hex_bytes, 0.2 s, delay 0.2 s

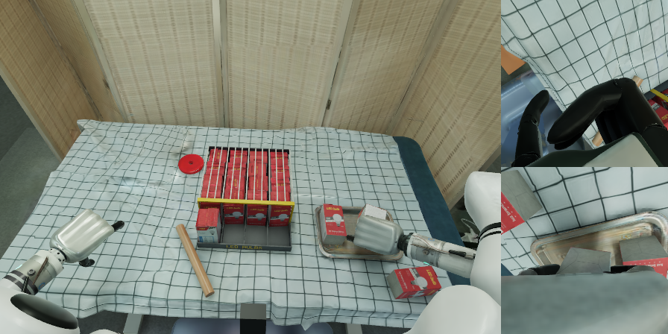R 339 726 380, 22 95 23, -93 13 35, 58, tips -13 88 127, -26 138 140, -30 84 91, -39 83 66, -55 82 58. L -341 659 329, 7 98 21, 50 -22 84, 87, tips 2 72 139, 14 150 148, 20 81 84, 34 84 73, 49 86 63. Camera 827, 1 75 66, 100 -2 0

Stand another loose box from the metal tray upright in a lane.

92483176B86482A9A78238008008008008008008008008008008008008008008008008008008008008000F1800800800800800800800800800800800800800800800
